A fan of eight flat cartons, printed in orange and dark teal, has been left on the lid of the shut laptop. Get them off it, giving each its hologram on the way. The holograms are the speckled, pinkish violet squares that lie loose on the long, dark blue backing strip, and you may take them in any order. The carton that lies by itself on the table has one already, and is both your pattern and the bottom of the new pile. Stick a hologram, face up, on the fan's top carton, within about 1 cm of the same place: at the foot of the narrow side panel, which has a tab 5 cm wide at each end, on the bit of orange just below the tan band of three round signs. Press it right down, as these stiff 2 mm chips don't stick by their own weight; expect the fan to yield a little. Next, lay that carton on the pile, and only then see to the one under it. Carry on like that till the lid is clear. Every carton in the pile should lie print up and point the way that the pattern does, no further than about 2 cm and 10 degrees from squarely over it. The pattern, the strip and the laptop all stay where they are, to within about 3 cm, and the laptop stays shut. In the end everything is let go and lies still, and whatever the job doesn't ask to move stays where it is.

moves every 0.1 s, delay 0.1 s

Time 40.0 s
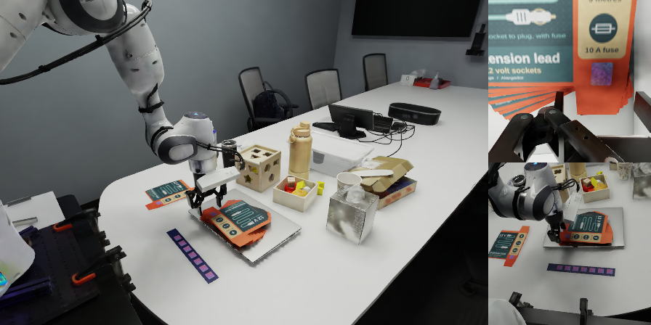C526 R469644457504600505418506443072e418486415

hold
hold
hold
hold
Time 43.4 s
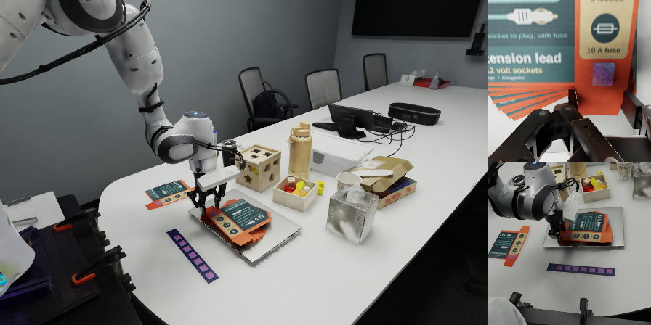C526 R470643458505600505419507442049e417486416

R497500498
R497500498
R498500499
hold
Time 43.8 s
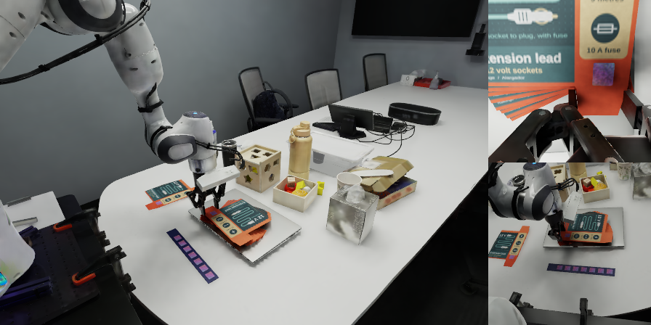C526 R470643457505600504419506442049e417485416

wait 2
R500501500
R500502500
R500503500500500501522
R500503500500500501522
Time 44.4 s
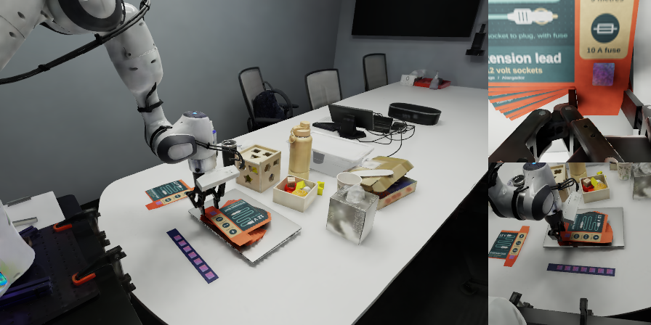C526 R469643457505600504419506442050e417485416

R500503501500500501522
R499503501500500501513
R499503502
R499503502
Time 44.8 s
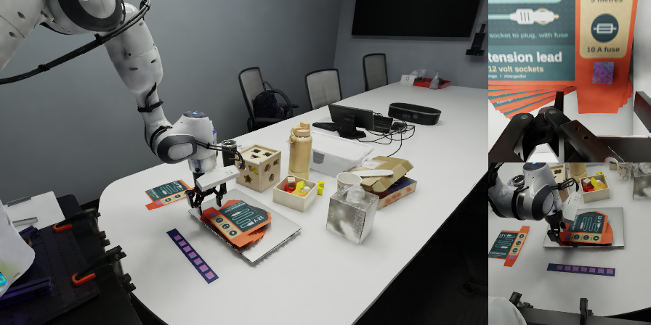C526 R469643457505600504419506442072e417485416

R499503502
R499503502
R499503502
R500502502
R501502502
R502502502
